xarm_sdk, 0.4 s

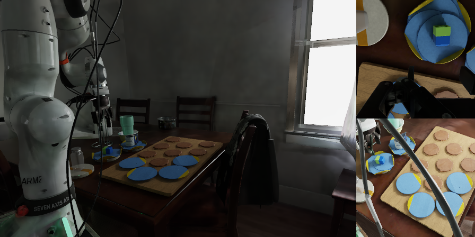R 358 389 176, 4 -3 -100, 87 50 2, 67. Camera -123 -622 437, 69 69 -21, 70 -71 -4
arm.set_servo_cartesian([358.3, 389.0, 175.5, 178.7, 2.4, 119.8])
arm.set_gripper_position(640)

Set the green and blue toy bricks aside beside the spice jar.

arm.set_servo_cartesian([385.8, 409.4, 160.2, 180.3, -0.2, 117.5])
arm.set_gripper_position(641)
